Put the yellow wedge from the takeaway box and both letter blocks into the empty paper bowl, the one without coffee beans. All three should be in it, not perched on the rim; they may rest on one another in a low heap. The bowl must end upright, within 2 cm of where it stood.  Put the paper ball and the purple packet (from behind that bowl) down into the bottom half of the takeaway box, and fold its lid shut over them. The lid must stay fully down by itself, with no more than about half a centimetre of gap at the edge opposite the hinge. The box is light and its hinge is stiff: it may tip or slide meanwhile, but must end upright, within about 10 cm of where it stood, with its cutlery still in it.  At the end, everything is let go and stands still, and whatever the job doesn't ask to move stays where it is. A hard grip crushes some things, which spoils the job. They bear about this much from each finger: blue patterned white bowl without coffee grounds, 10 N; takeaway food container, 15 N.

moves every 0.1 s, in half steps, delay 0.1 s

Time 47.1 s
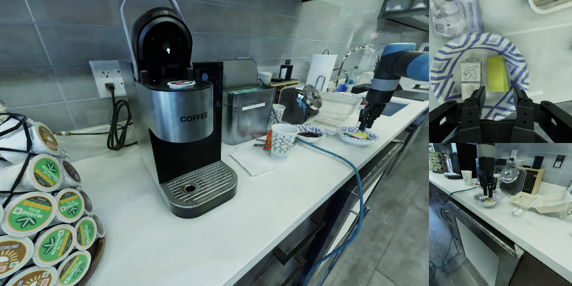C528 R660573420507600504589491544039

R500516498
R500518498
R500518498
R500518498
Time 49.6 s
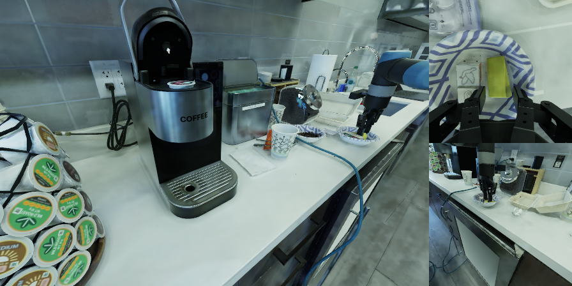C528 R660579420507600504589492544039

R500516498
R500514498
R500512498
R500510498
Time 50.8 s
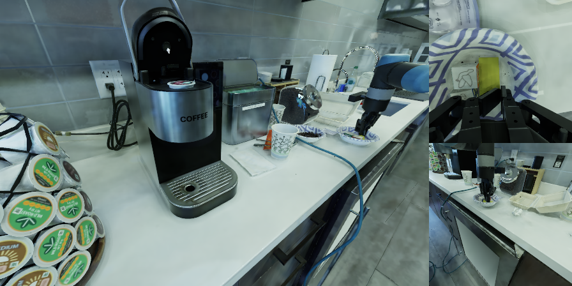C528 R660581420508600504589491544004

R500474500
R502466500
R500466502
R501472504
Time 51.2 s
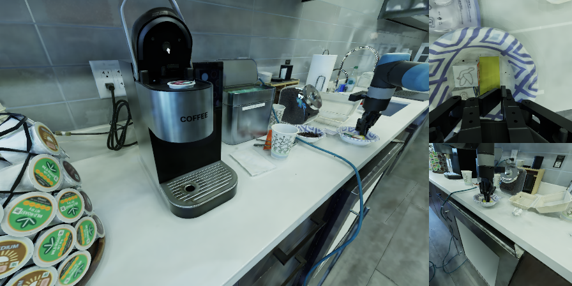C528 R660580419508600503589492544004

R501478504
R501482504
R501484504
R501484504
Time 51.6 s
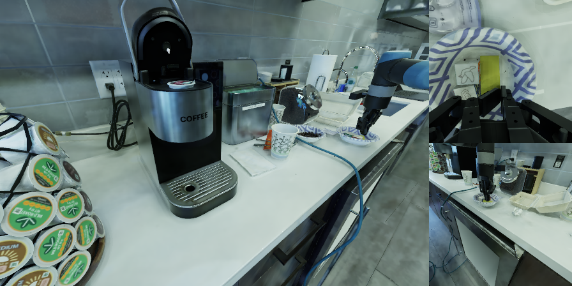C528 R660579419508600503589492544004

R501486504
R501490504
R500494502
hold
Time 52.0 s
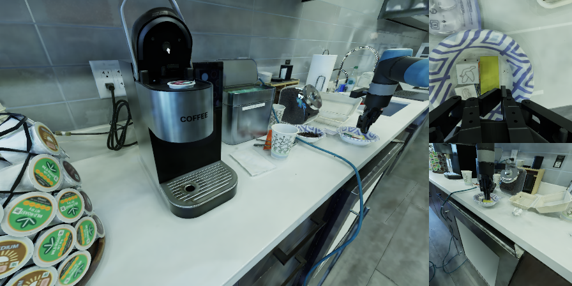C528 R660577420508600504589491544004

hold
hold
hold
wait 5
R500494500498500500540
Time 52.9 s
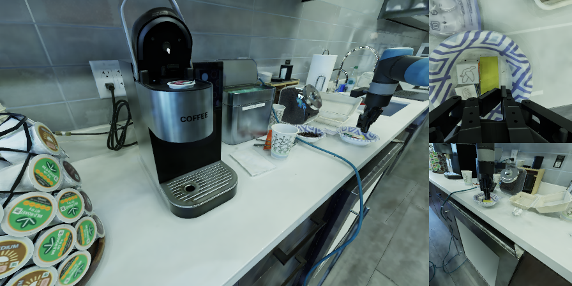C528 R660576420508600504589491544004

R500484500498500500540
R500476500498500500540
R500468500500500500540
R500472502500500500540
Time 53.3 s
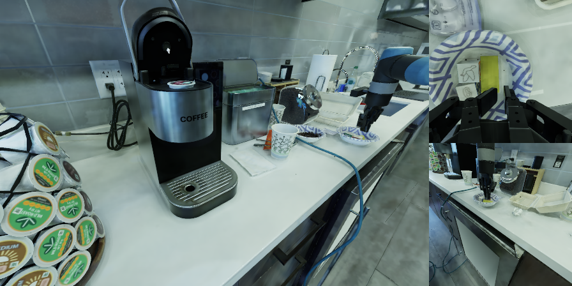C528 R660576419508600504589492544021

R500476502500500500540
R500484502500500500540
R500488502502500500540
R500490502502500500534
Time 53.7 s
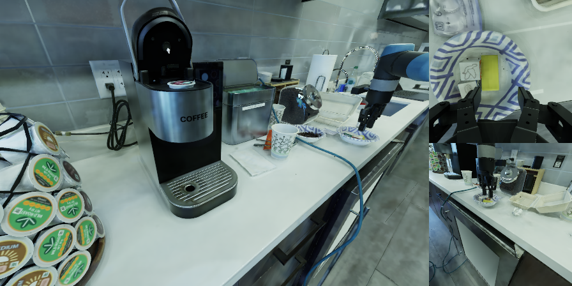C528 R660573419508600503589492545064

R500492502502500500521
R500494502502500500507
R500496502
hold
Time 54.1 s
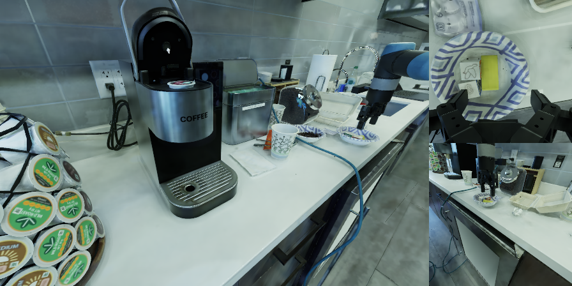C528 R660573420508600504589491544084

hold
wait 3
R450510537502488510500
R352524601510466524500
R298534631515454533500
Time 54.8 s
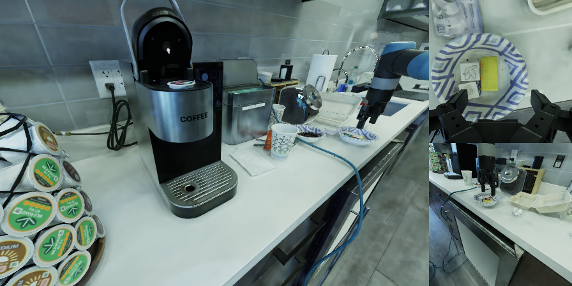C528 R658572422506600505588492546085

R317532616514460530500
R364526582510470522500
R418518543505482513500
R456512521502490508500
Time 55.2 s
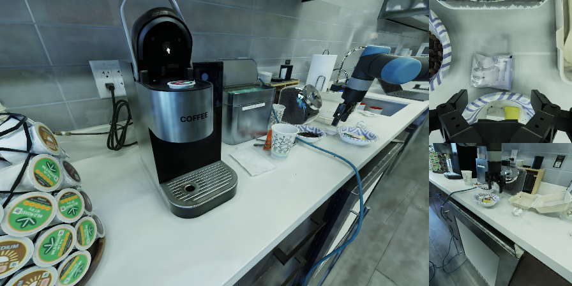C528 R638575435493599511580499559085

R477510508
R486508503
R492506500
R496504499
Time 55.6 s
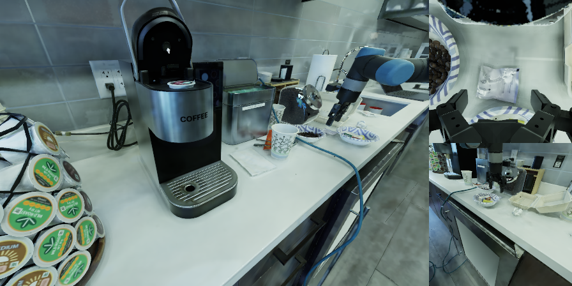C528 R635576437491599511579500561085

hold
hold
R504500499
R504500499
R504500499
R504500499
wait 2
R502510500
R501522498
R501532498
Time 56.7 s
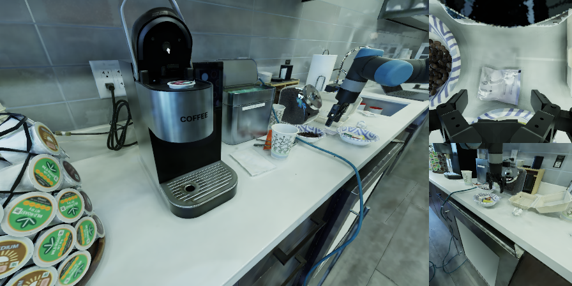C528 R634577437491599511579500561085

R501542498
R502546500
R502548500
R500542500
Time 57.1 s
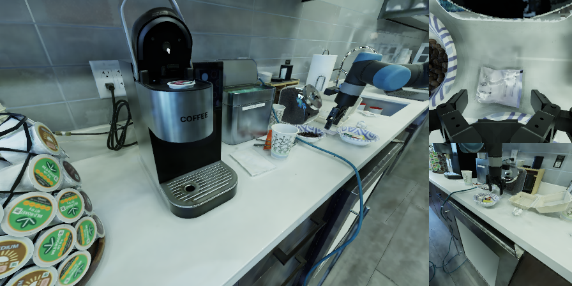C528 R635581436491599511579500561085

R500538500
R500528500
R500520500
R500514500
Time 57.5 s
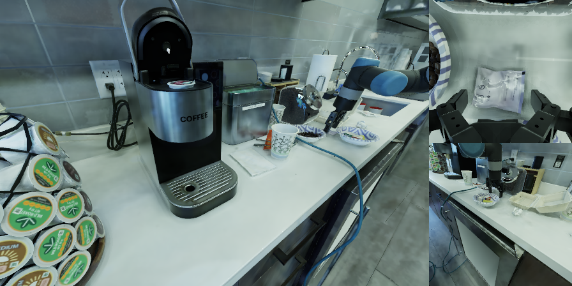C528 R635585436491599511579500561085

R500510500
R500508500500500500460
R500504500500500500460
R500502500500500500460
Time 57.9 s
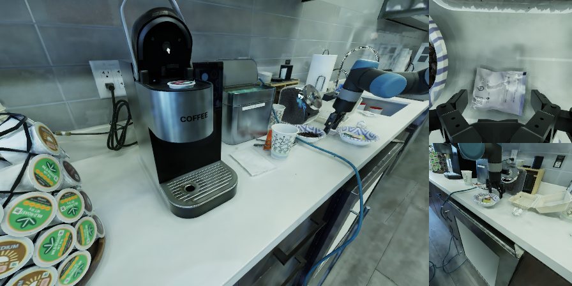C528 R635586436491599511579500561085

hold
R500498500500500500470
R500498500500500500482
R494490501500500500481
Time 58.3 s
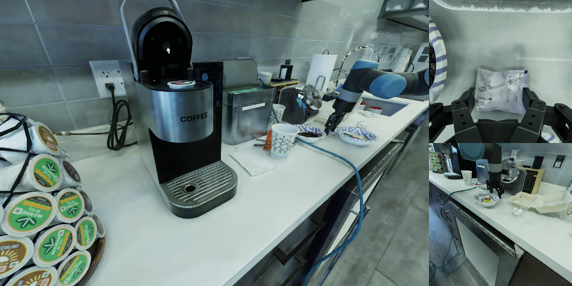C528 R635586436491599511579500561062

R488480503500500500481
R484470504
R483460504
R484450504
